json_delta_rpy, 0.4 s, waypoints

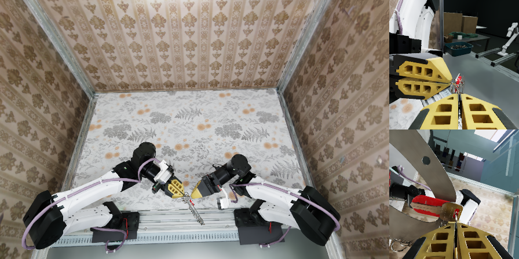R 41 -36 246, -56 83 3, -25 -20 95, 2. L 48 10 249, -59 -80 -8, -80 59 9, 2. Camera -148 -39 973, 53 -1 -85, -3 -100 -1

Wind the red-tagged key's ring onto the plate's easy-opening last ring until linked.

{"right": {"position": {"x": 2.9, "y": -2.4, "z": 2.1}, "rotation": {"roll": 0.3, "pitch": -0.2, "yaw": -1.0}, "grip": 0.00}, "left": {"position": {"x": -1.1, "y": -0.1, "z": -0.3}, "rotation": {"roll": 0.1, "pitch": 0.3, "yaw": -0.6}, "grip": 0.00}}
